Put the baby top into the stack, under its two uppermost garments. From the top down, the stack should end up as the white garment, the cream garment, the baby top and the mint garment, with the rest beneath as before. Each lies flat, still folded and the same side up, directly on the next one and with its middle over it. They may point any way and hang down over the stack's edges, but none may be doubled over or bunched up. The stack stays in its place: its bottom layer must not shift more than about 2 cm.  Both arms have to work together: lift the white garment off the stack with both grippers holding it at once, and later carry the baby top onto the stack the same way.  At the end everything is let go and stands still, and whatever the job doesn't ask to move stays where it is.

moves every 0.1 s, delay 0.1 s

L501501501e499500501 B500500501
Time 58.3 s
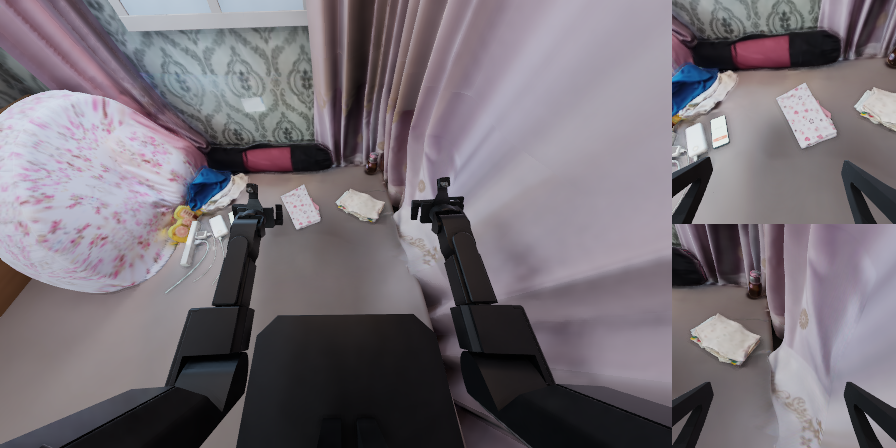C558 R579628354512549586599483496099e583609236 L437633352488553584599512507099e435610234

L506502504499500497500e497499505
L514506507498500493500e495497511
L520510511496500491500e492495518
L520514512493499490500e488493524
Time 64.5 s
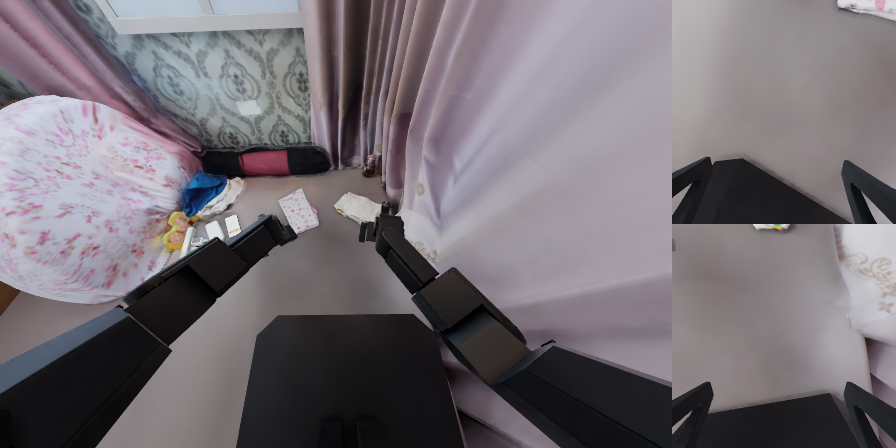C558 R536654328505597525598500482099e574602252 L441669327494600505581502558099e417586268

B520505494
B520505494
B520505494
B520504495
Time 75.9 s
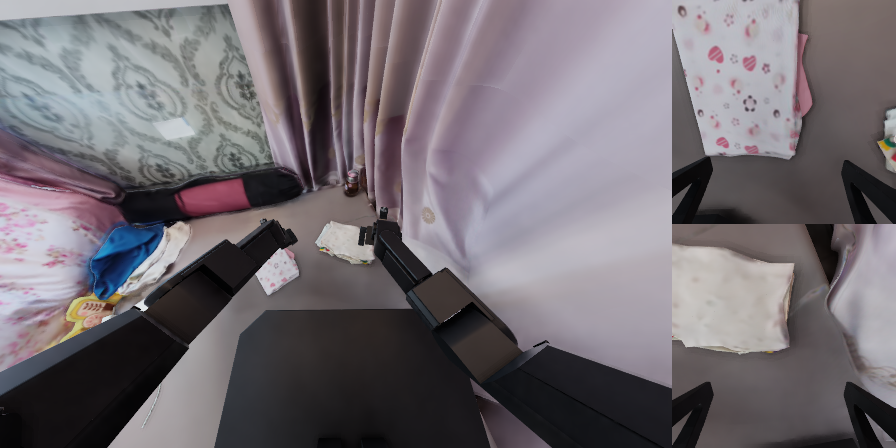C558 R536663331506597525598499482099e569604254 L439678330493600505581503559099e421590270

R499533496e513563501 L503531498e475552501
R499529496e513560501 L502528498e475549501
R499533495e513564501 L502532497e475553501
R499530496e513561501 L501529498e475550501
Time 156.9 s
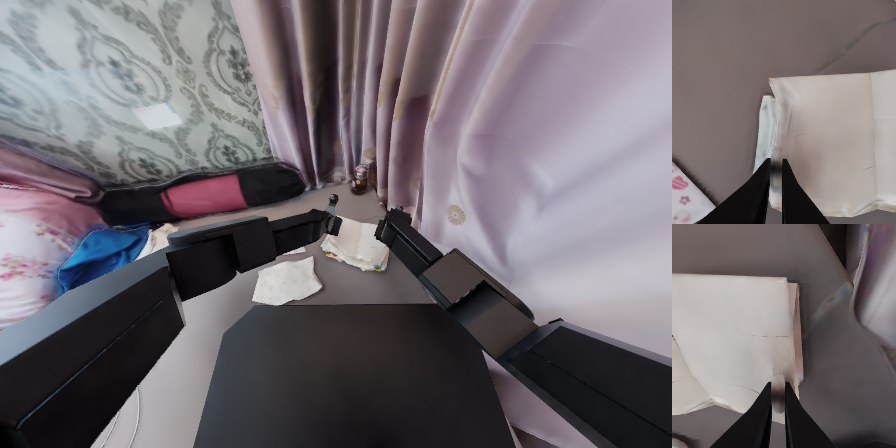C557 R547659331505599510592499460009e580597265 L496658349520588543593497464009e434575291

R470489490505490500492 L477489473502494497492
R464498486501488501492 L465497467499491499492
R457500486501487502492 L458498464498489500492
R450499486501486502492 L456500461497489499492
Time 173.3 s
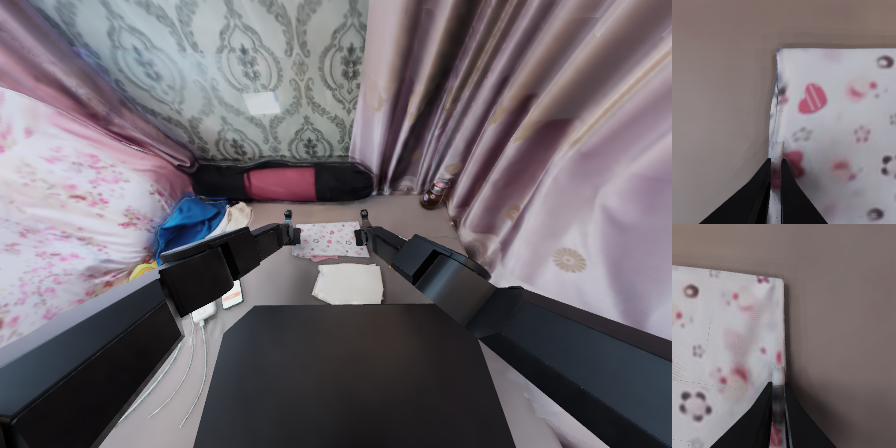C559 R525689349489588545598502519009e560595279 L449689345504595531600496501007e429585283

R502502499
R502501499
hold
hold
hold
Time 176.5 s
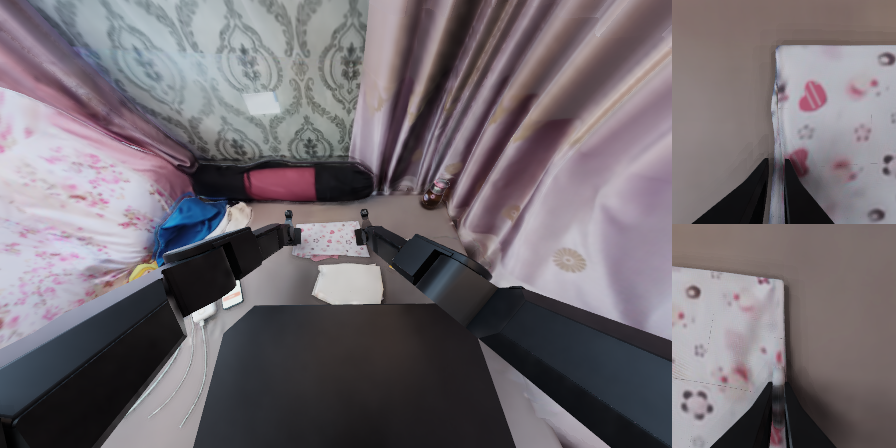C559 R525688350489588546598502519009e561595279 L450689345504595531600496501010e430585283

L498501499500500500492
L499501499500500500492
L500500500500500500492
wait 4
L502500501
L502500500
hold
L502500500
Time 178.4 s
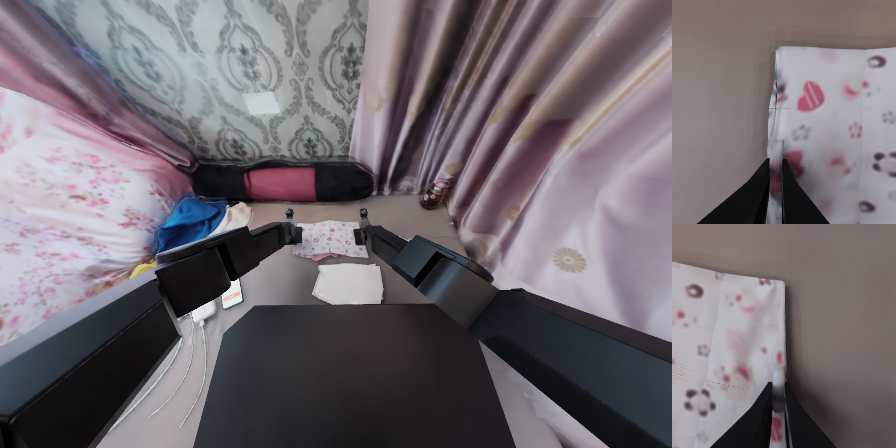C559 R524687349490589544598502518009e562595277 L452686345503595530600496501009e427584282

R489472503 L511474502
R490462504503498500492 L508464502
R493453504503498501492 L506455505
R501447503503500501492 L509448509504504499492
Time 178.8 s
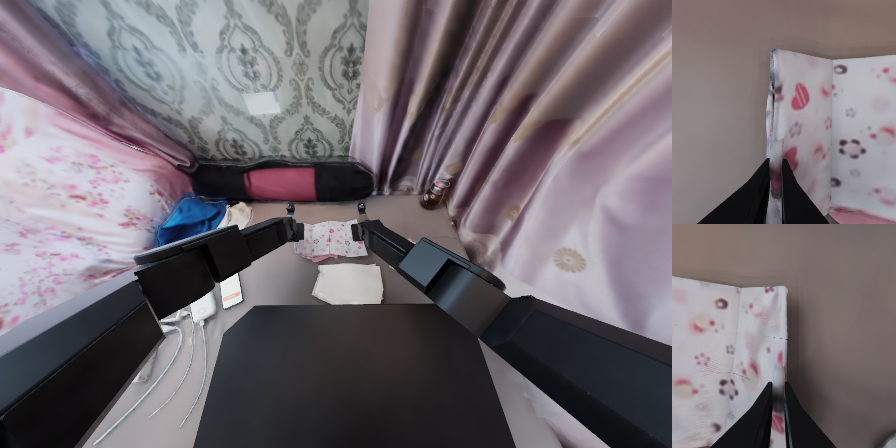C559 R521676348490590543598502517009e568597274 L455676343503596528600496502009e420581282

R510444501503502500492 L514446510504506500492
R521454494501506500492 L530456512505510502492
R532465488499509499492 L541467515507514504492
R538482483497511499492 L547484515507515504492
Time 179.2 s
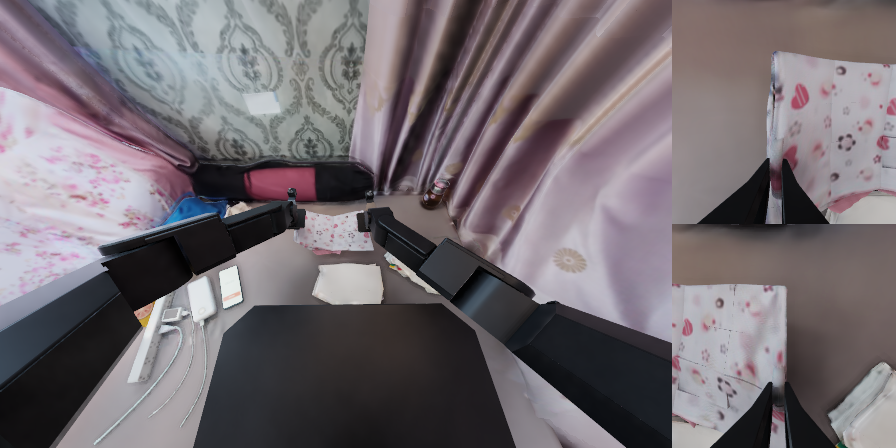C559 R528658346495591542600501509008e579596271 L460658347503594533600499494009e414575284

R542492484497513499492 L553494515507516503492
R533498487497510499492 L540499513505511503492
R523498491498506499492 L521502513504506504492
R512497497500503499492 L503502512503502503492
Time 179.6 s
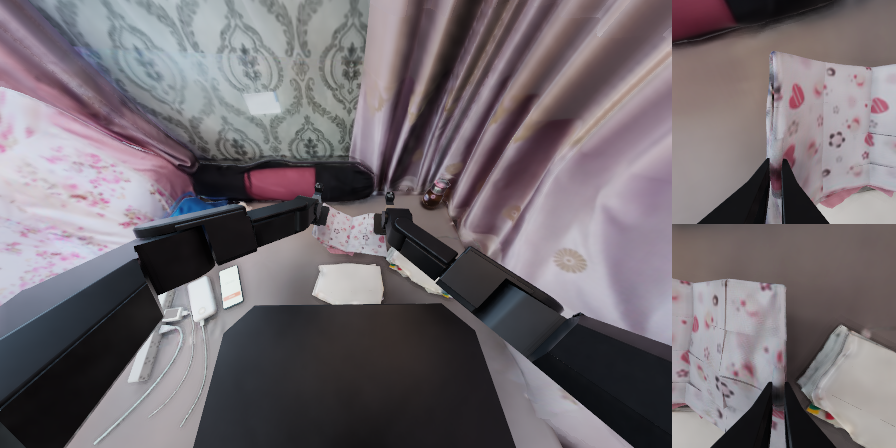C559 R542656339503593536600500493008e587597266 L481654350509592538596501473009e424574290

R505497500 L492501510502499503492
R502499501 L491501508501498502492
R502499500 L492501507
R502499500 L492501507501498502492
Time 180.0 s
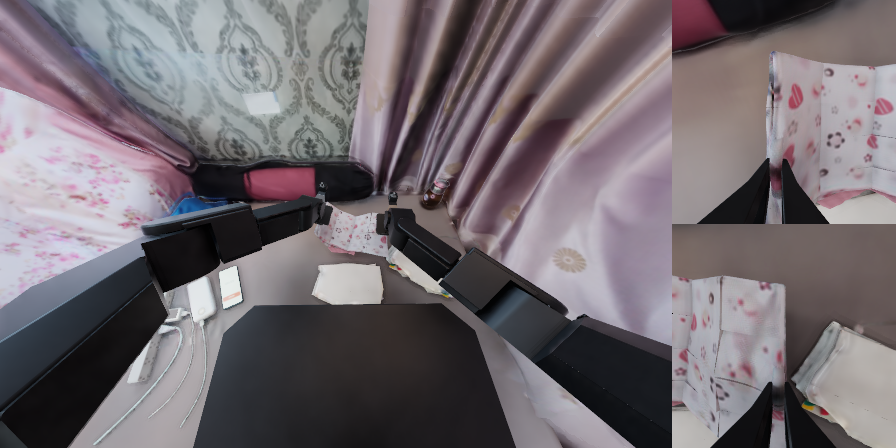C559 R543655339503593536600500492008e588597265 L482654351509592539596502472009e426574291

R502499501 L492500507
R502500501 L494500506
R502500500 L497501503
R502500500 L498501501
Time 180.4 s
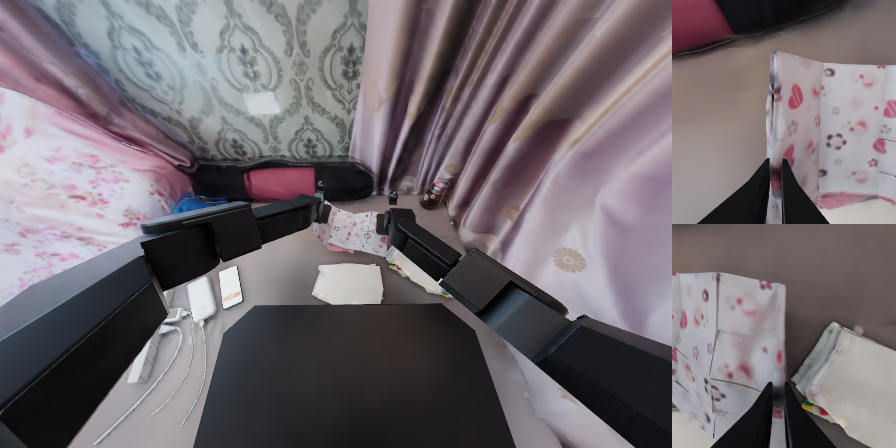C559 R543655339504593536600499492008e588597265 L480654352507592539596504473009e426573291

hold
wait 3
B500498494
B498496489
B497493483
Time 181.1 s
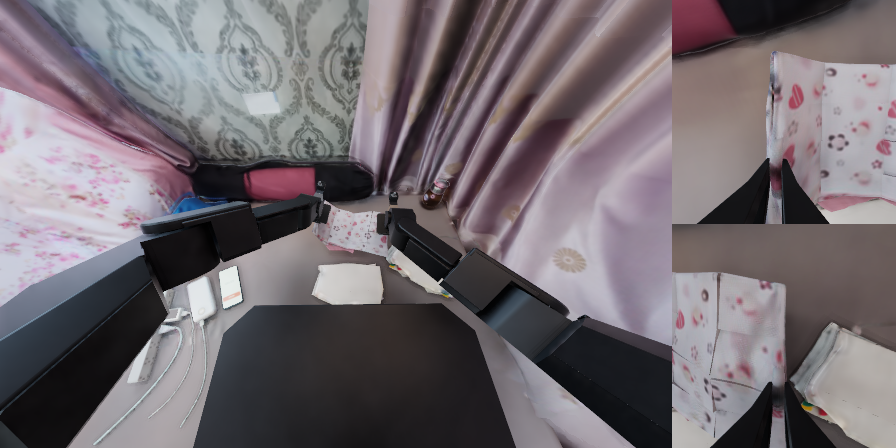C559 R544655339504593537600499492008e589597264 L480654353507592539596504473009e426573292

B495491481
B494490480
B493489480
B493489480
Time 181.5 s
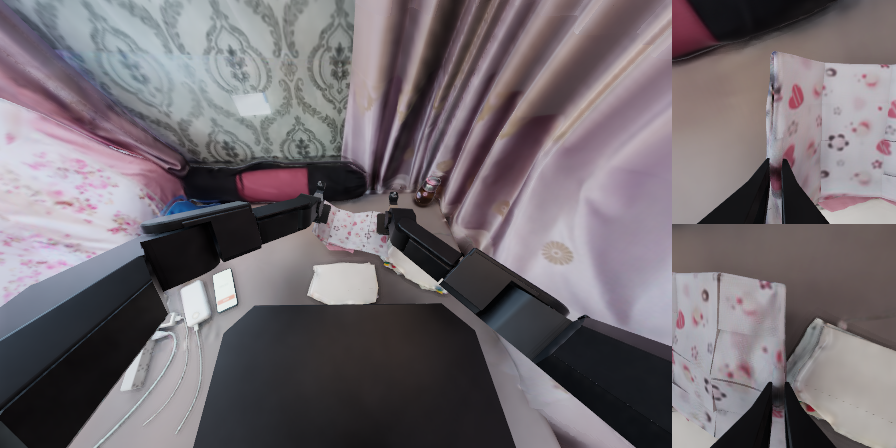C558 R547650337504593537600499491008e591592263 L484650351507592539596504473009e429569290

B493489480
B493489480
B494489480
B494489480
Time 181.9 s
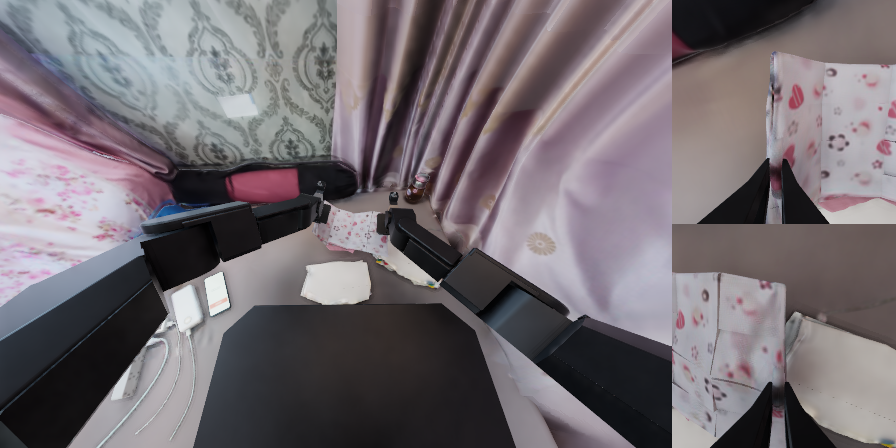C558 R545656340504593536600499490008e588598265 L481655355508592539596504472009e426574294

B494490481
B493490481
B493490481
B493489480
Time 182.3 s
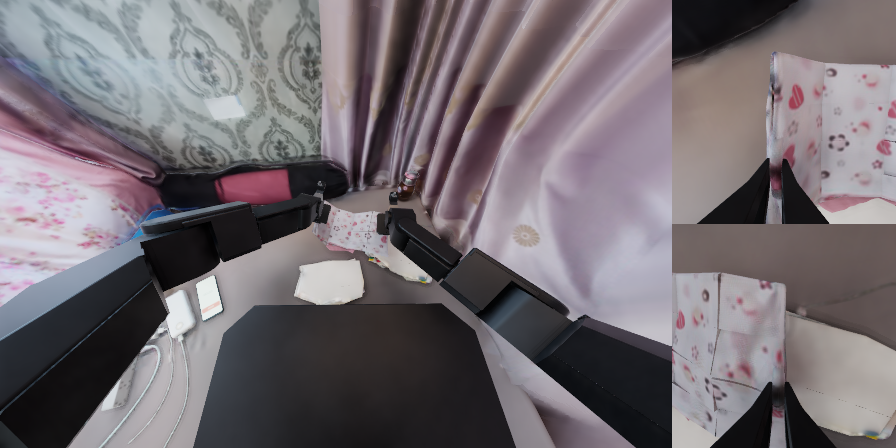C558 R549651337504593536600499490009e593593262 L486651352508592539596504472008e431570291

B493489480
B493489480
B493489480
B493489481
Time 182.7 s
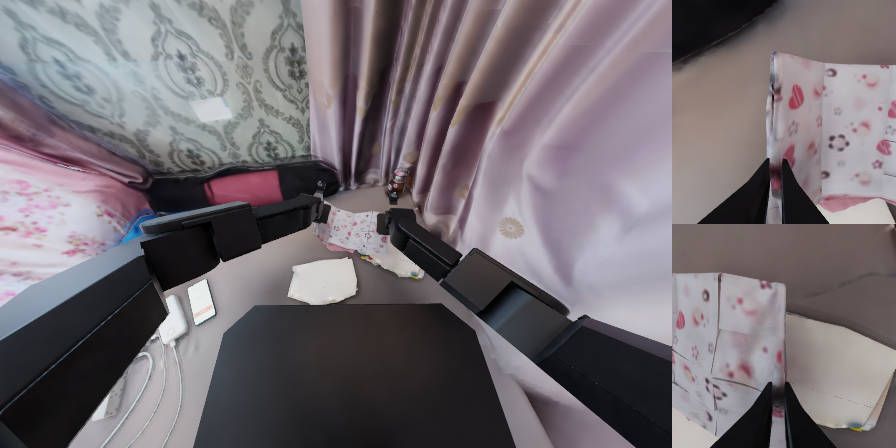C558 R545651340504593537600499491009e589593265 L481650354507592539596504473008e426569293

B494489481
B494489481
B494489480
B493489480
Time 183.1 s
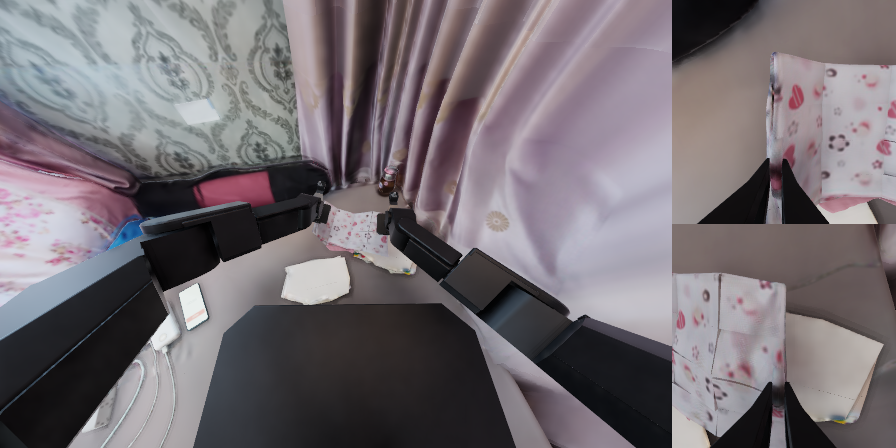C558 R542653339504593536599499490009e585594264 L478652354508592539596504471008e423571294

B493489480
B493489480
B493489480
B494489480
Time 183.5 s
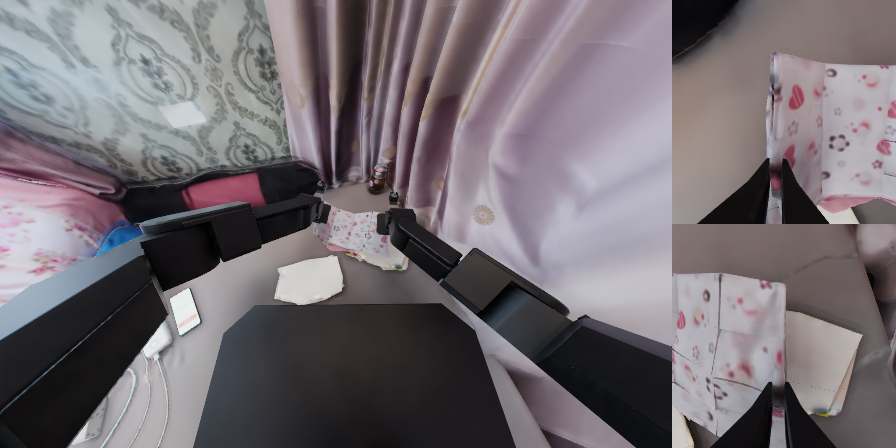C558 R544652337504593537600499491009e588594263 L480652351507592539596504473008e426571290

B494489481
B494489481
B494489481
B493489480
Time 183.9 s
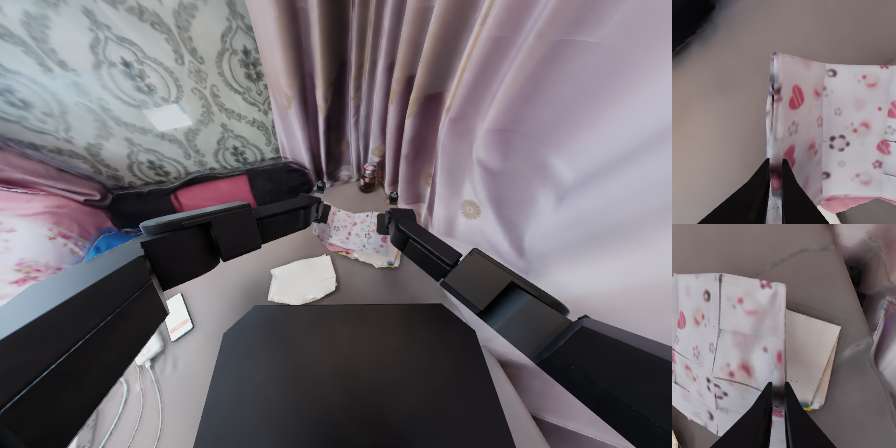C558 R546653338504593537600499491009e590595264 L483653353507592539596504472008e428572292

B493489480
B493489480
B494489480
B494489480
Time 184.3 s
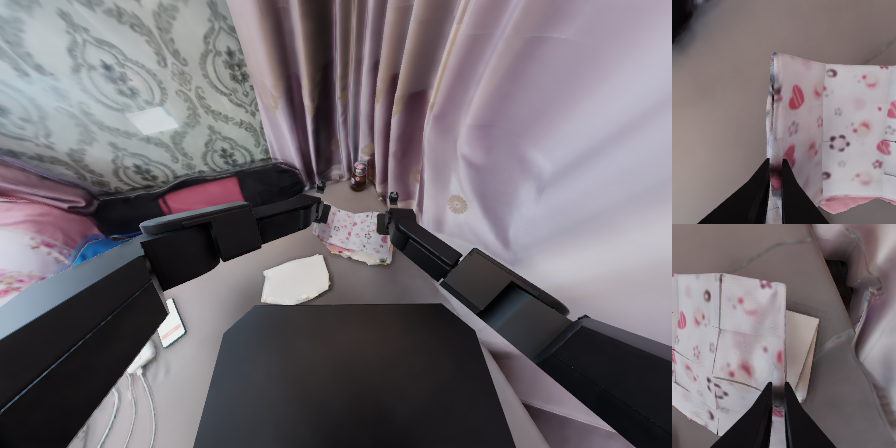C558 R546652339504593537600499491009e590594264 L482651353507592539596504473008e428570291

B494489481
B495492486
B497494492
hold
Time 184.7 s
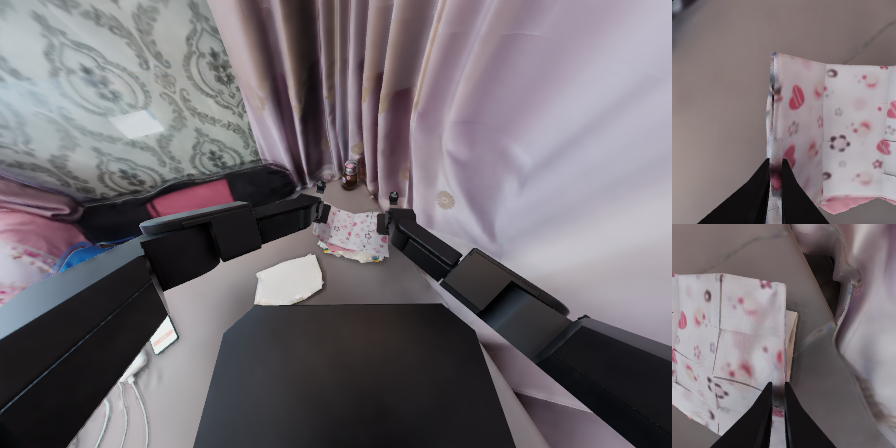C558 R547651340504593537600499492009e591593266 L483651353507592539596504473008e428570292

hold
hold
hold
R501513499499500501492 L501513500501501501492
R503524498 L501524500
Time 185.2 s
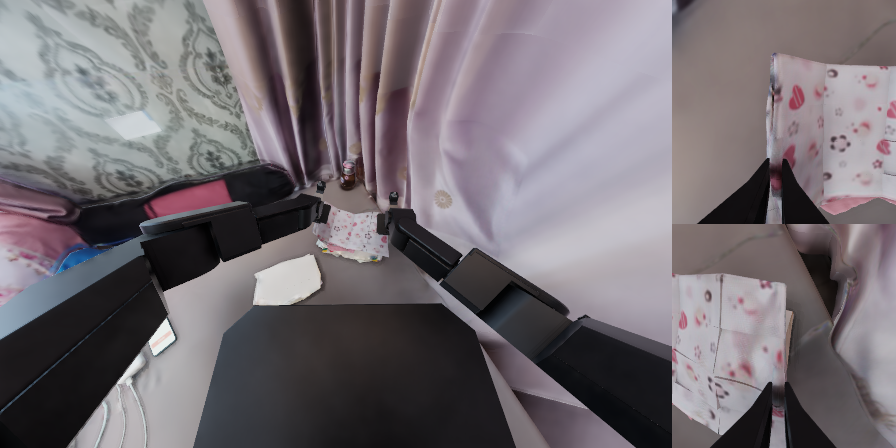C558 R546653341504593537600499491009e589594266 L482652355507591540596504472008e428571294

R505534494497502501492 L497535496
R504539491497502500492 L499540492
R499537493497501501492 L496540493
R499536493497501502492 L492538496498498501492
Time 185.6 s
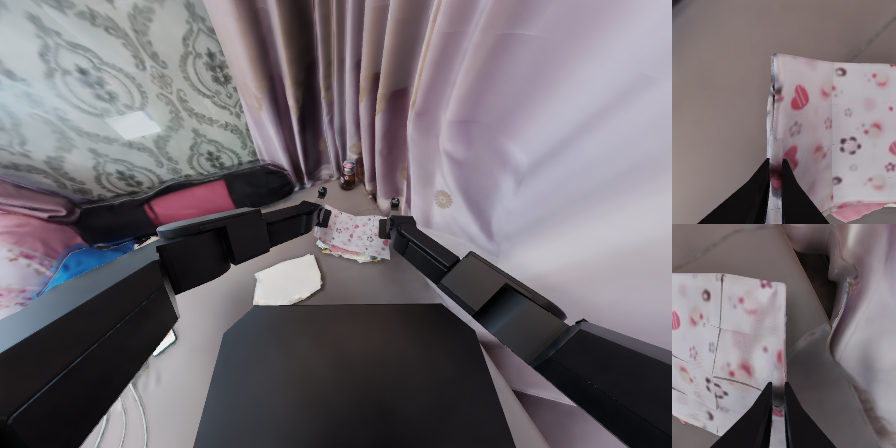C558 R549662341504592538600499491009e588596264 L483661356508590542595505471008e433575293

R504534494 L488535497498498501492
R506533492497501500492 L487533496497498501492
R504528492497501500492 L489530496497497501492
R502524493497501501492 L491527496498497501492
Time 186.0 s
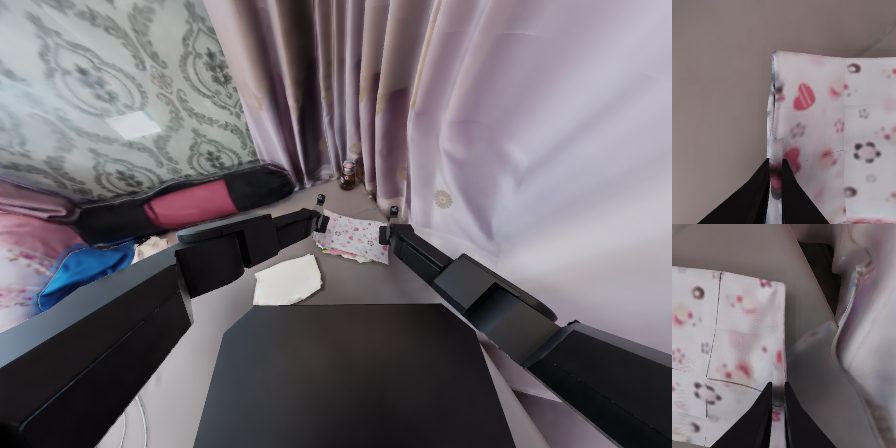C558 R551673340504592538600499491009e586597264 L480672357507590542595506470008e439578293

R500521495498501502492 L493524495
R501520495 L492522494
R499514496 L492516495498498500492
R498508496 L494511494498498500492
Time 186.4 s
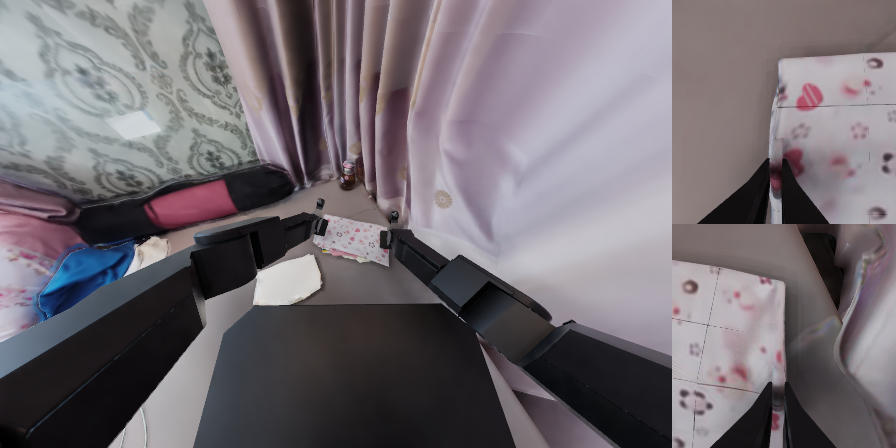C558 R553679339504593537600499492009e584598264 L479678357507591542595506469008e444579293

R498504499499502501516 L494507495498497500516
R498503499499501501516 L495507495498497500516
R497503499499501501513 L495507495499498500513
R497503499 L498506495
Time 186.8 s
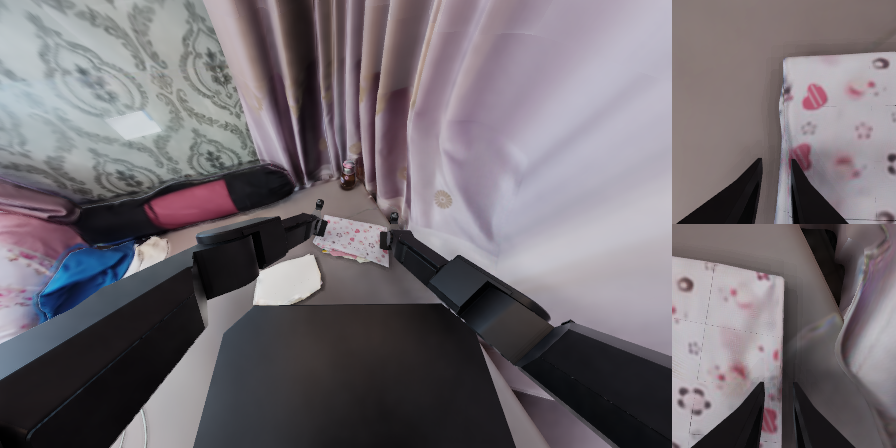C558 R553680339504593537600499491022e584598264 L478679357506591542595507471022e445580292

R497502500 L499506494
R497501500 L500504496
R497500501 L499502498
L500501500
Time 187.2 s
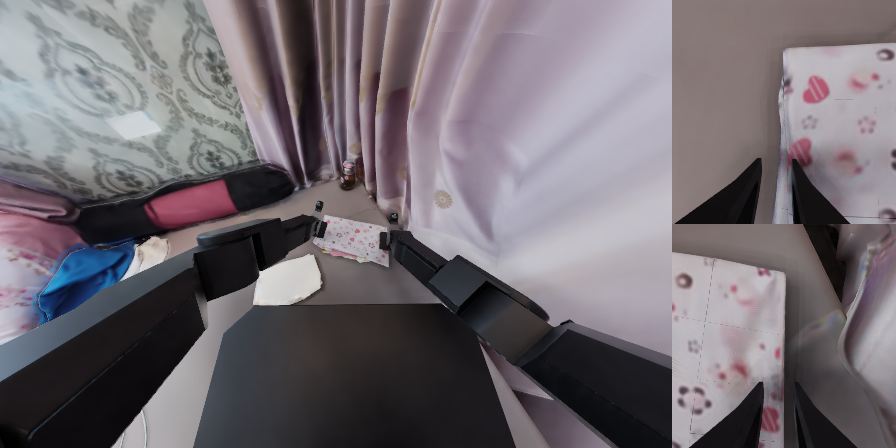C558 R552680339503593536600500491022e583598264 L478680356506591541596506471023e445580292

hold
hold
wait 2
R501492500 L499492500
R502482499 L498482500
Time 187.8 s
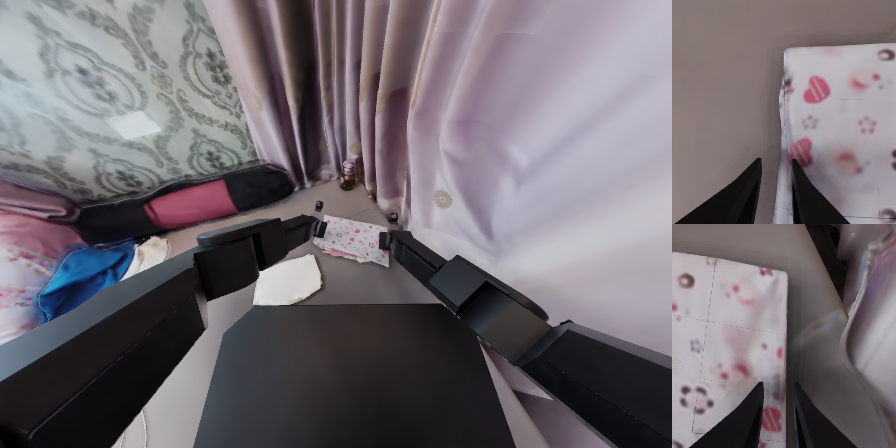C558 R552680338504594535600500490022e583598264 L477680356505591541596507472023e444580292

R496475500500498500500 L500475496500501498500
R494476497499498500500 L497475492499499498500
R484481491495496500506 L495478481497497497506
R470484486492495501506 L494481472495495496506
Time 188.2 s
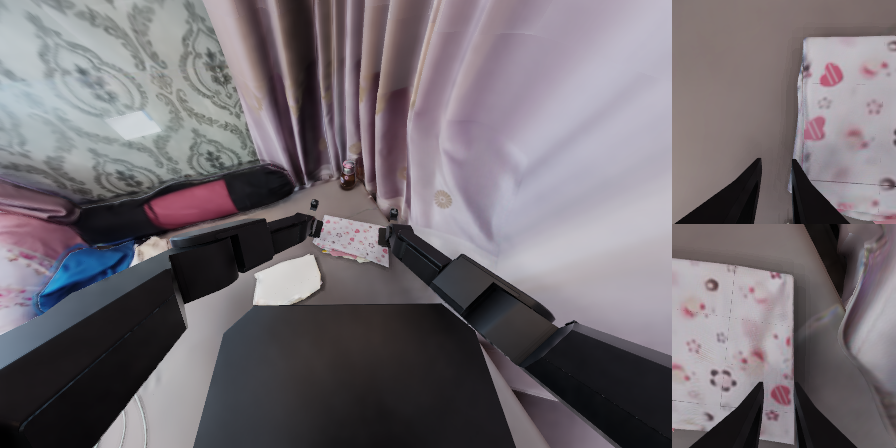C558 R549673337502595530599502489024e585597264 L472673352502593538597507476024e433579290

R462487486492494501509 L490487462494494495509
R455488488492494502506 L487492457494494495506
R448492490491493503500 L486497455493494495500
R449497492492493503500 L485499457493493495500
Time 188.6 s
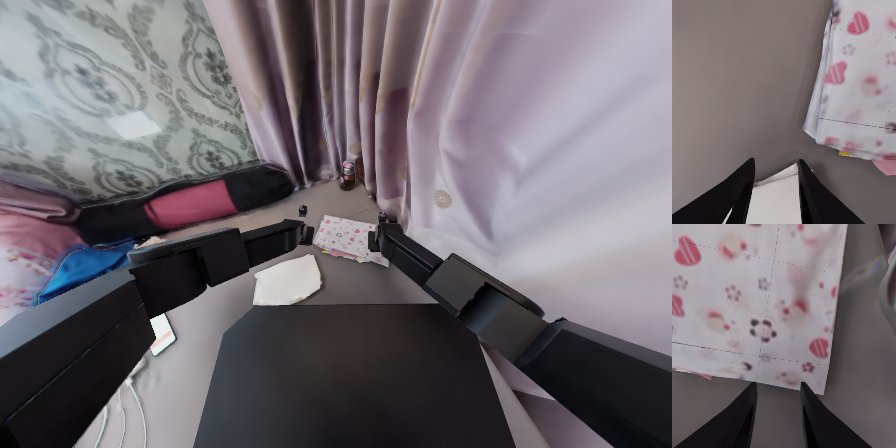C558 R536670328499599513600502493032e580598266 L465670338502596529599502488033e419579283

R457505490491495501500 L486502461494493495500
R465512487490496500500 L485505462494494496500
R475511490492497500500 L489504473496495497500
R484507494494497499500 L493501482498497497500
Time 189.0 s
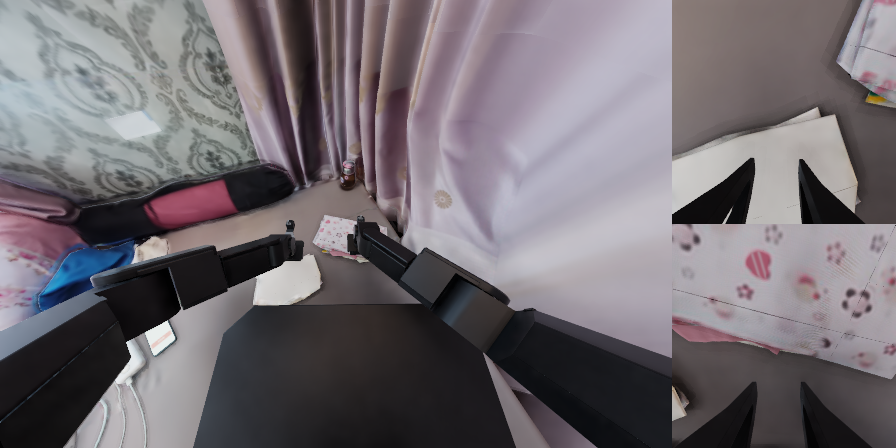C558 R518672323494600500600506498032e569598270 L458672321503598519600497499033e410580275

R495503500498498499500 L499498494
R500501503 L501497499
R502500502 L502497502
R502500502 L502497502
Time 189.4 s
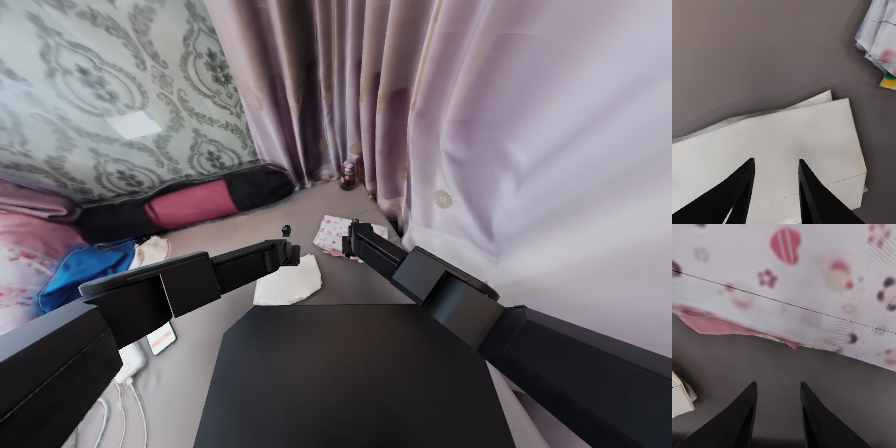C558 R515673321494600496600506500032e565598272 L456673318505598518600495501033e407581272

R502500502 L502497502
R502500503 L502497502
R502500503 L501498502
R502500502
R502501500
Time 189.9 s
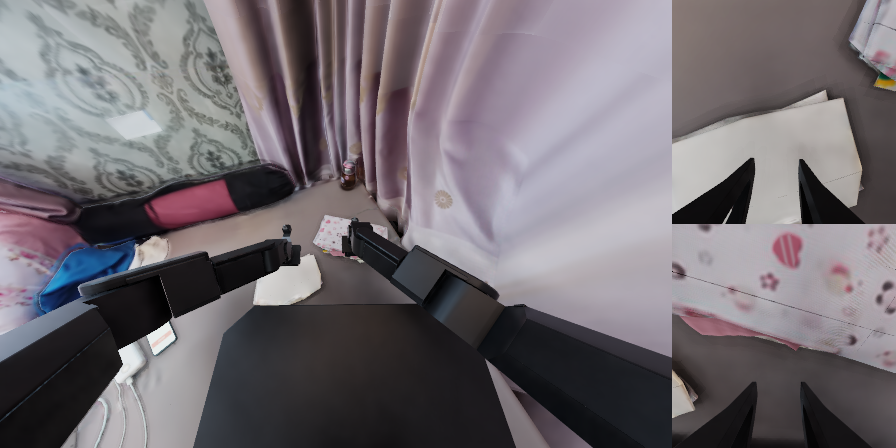C558 R515673322495600496600505500032e565597272 L457672318505598518600494500033e407581272

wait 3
B497501505
B496502511
B494504516
B493505519
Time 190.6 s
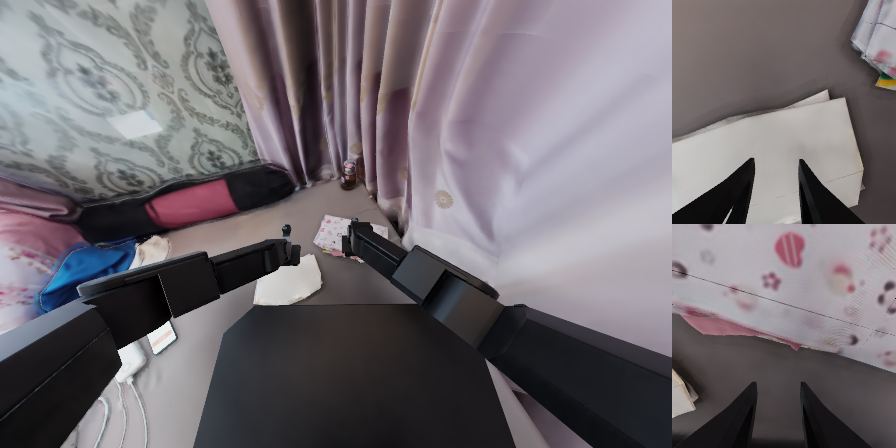C558 R515671321495600496600505502032e566596272 L456671316505598518600494502033e408579268

B493507520
B493507520
B493507520
B493507520
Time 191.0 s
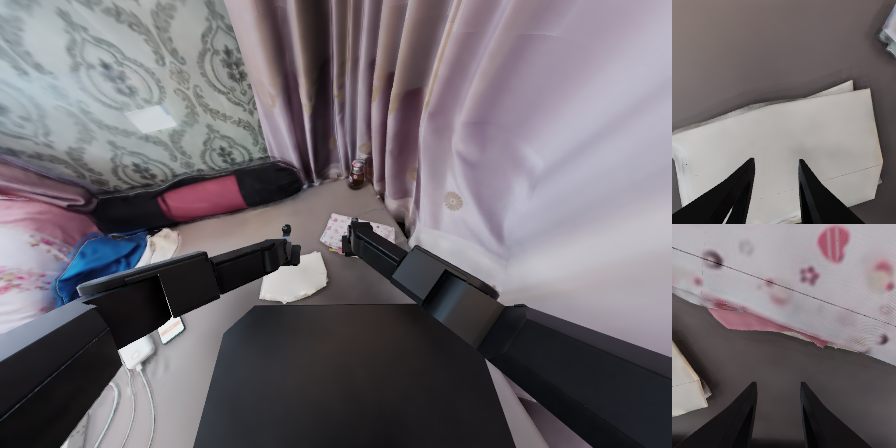C558 R513673321495600496600505501032e564598271 L455672316505598518600494501033e406581269

B492507520
B492507520
B492507520
B493507519
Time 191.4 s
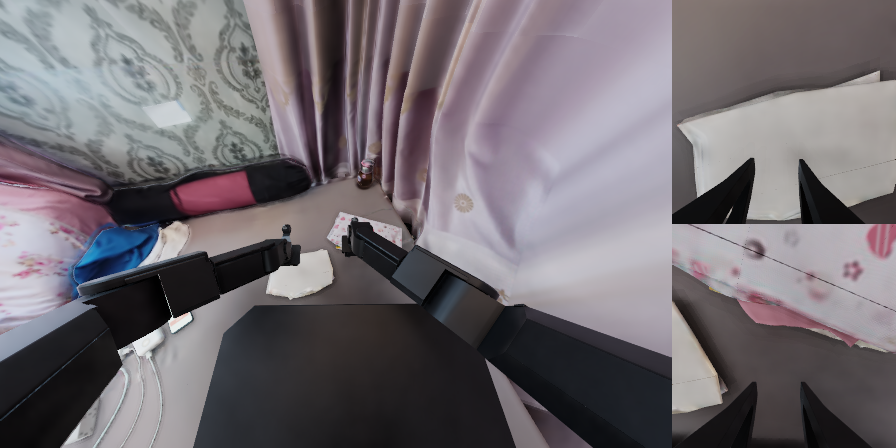C558 R514672321495600496600505502032e566597272 L456672316505598518600494502033e407580268

B493507519
B493507519
B493507520
B493507520
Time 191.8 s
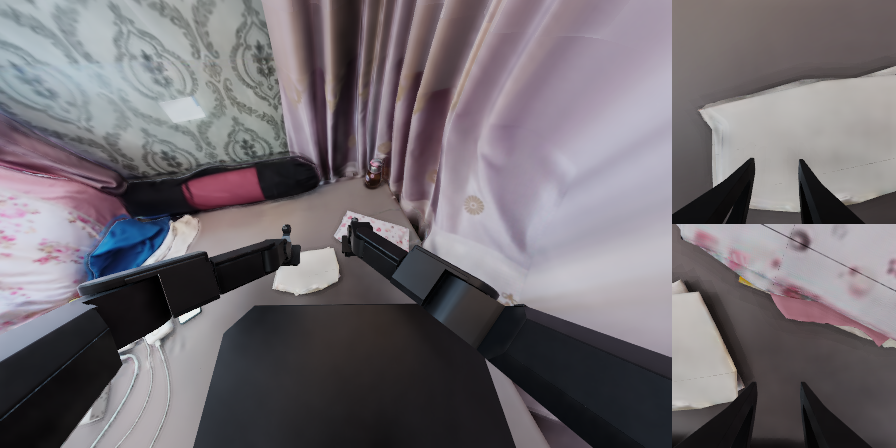C557 R514672323495600496600505502032e565596274 L455671319505598518600494502033e406580271

B493507520
B493507520
B493507520
B493507520
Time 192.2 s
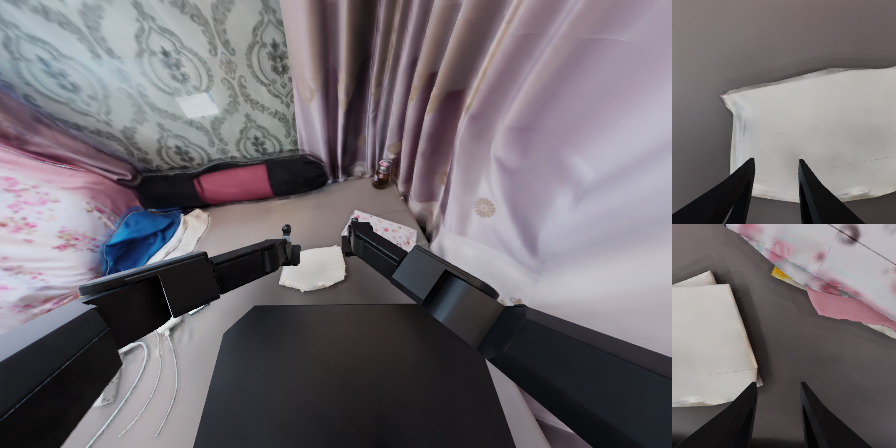C558 R513675320495600496600505501032e564600271 L455674316505598518600494501033e406583269

B493507519
B493507519
B492507520
B494506514
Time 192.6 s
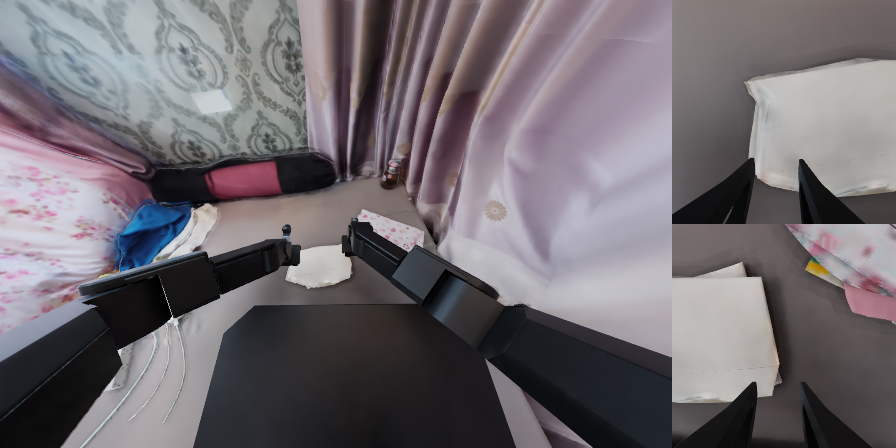C557 R514671324495600496600505502032e566596275 L456670319505598518600494502033e407579272

B496504508
hold
hold
hold
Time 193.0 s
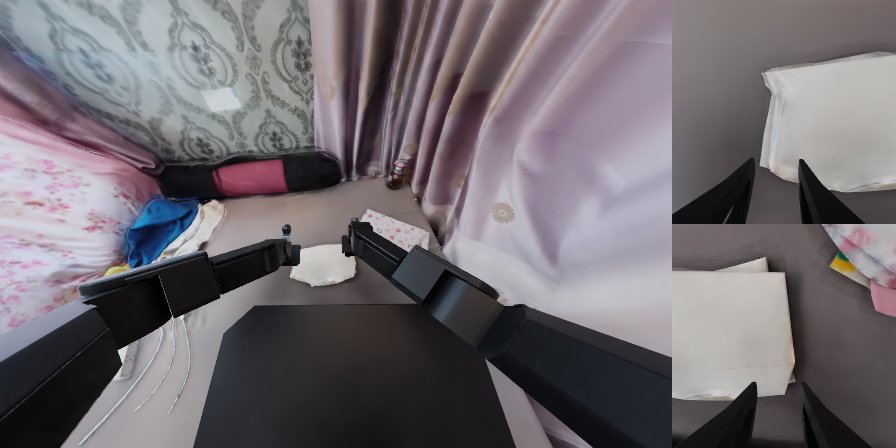C558 R516670320495600496600505502032e567594271 L458669316505598518600494501033e409578269

hold
R498513500500501500500 L498512501
R495524499 L496524503499501501500
R494531495497503500500 L489531502498500503500
R486527496497503501500 L493532501
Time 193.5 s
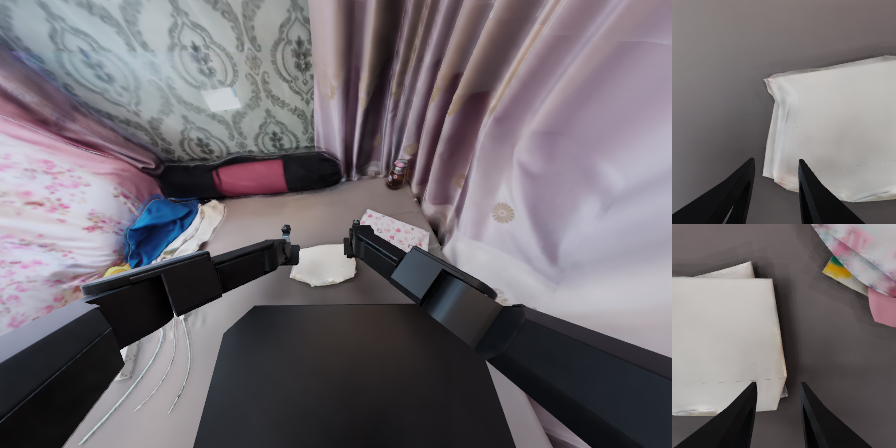C558 R518676320496600498600504501032e566595271 L456673318506598519600494500033e410578269

R489518499498502501500 L496525498
R494511502 L495521495
R497506503 L498514495
R494503502 L499511495
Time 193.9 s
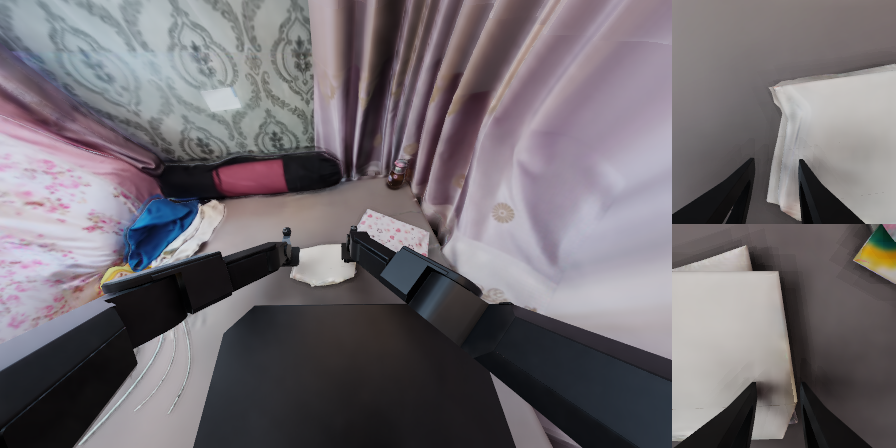C558 R516683319496600496600504500032e560594272 L455680319504598519600495501033e414581270

R491500502 L502508495
R492500501 L502507494
R492500500500501501493 L503506495499501500493
R492500500500501501493 L503506494499501500493
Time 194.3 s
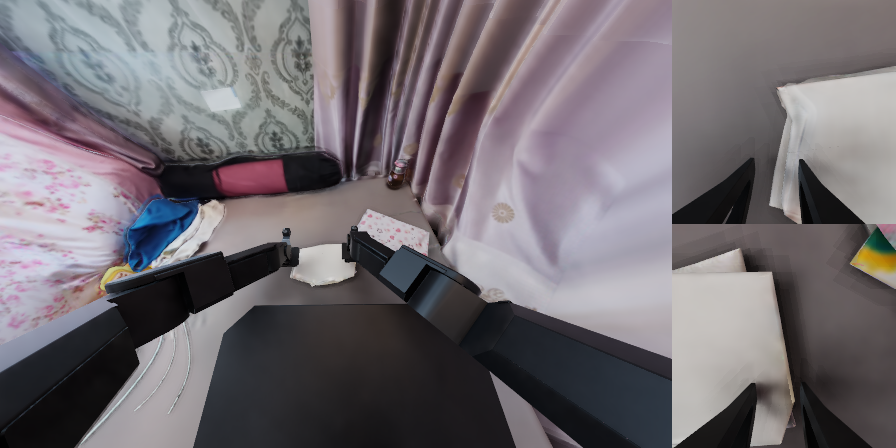C558 R516684320496600496600504500031e559594272 L454681319504598519600496501032e415581270

R492500500500500501489 L502506495499501500489
R496500500499500501493e499498505 L502505494499501500493
R499500500499500500489e501497505 L501504495499500500489
R504500503501499498493 L500502498499500500493
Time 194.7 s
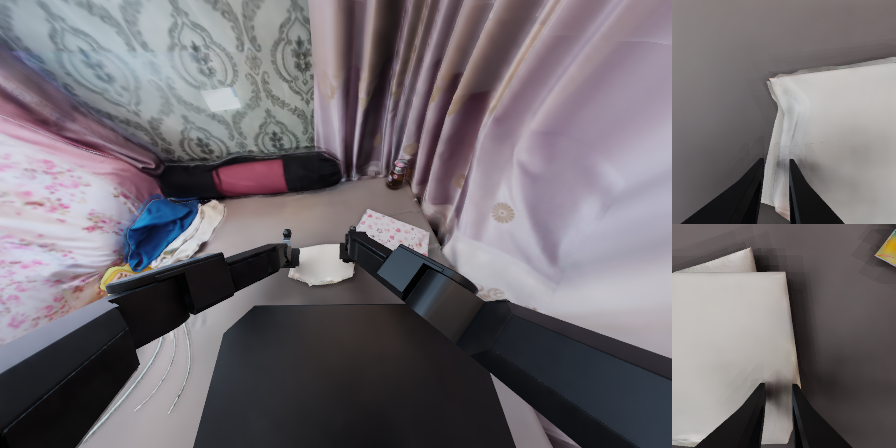C558 R513683319493600495600507498017e558594273 L455682318504598519600496500017e415581270

R505500503501500499484 L500501500500500500485
R504500502501500500488 L499501500500500500488
R502500501501500500492 L500501500500501500492
R503501501500500500492 L499501500500500500492
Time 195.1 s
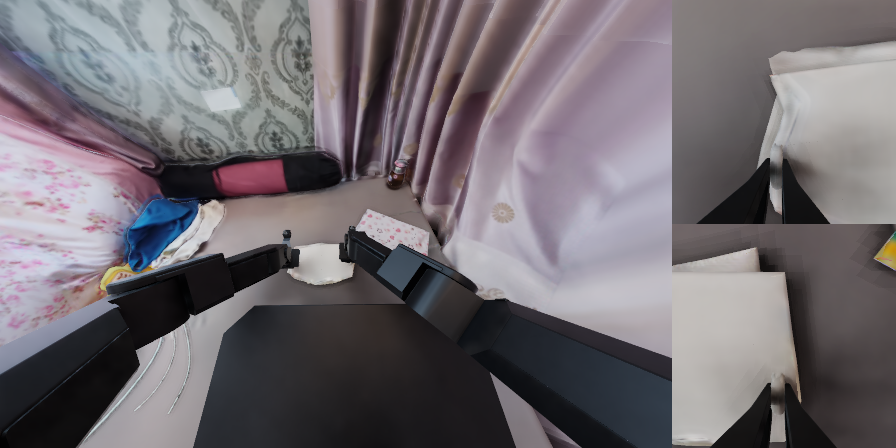C558 R514683319494600495600506499009e558593273 L454682318504598519600496500009e415582270

R503501500500500500492 L499501500500500500492
R503501501
R503501501
R503501501
R504501501
R503501501
